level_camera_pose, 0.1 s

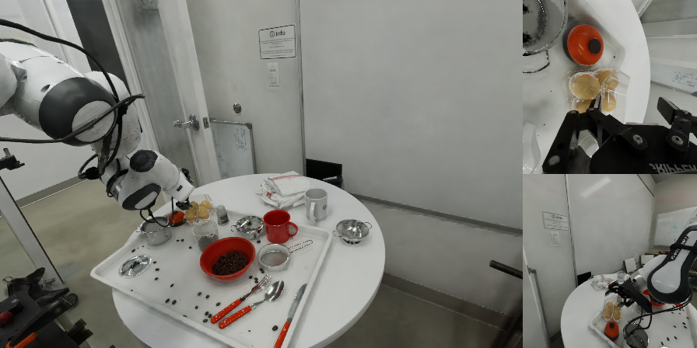R -326 491 888, 5 72 69, 0 -69 73, 85. Camera 610, -5 44 90, 99 11 0
R418623472505572569500431573085

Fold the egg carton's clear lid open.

R419616479502574567499433574077
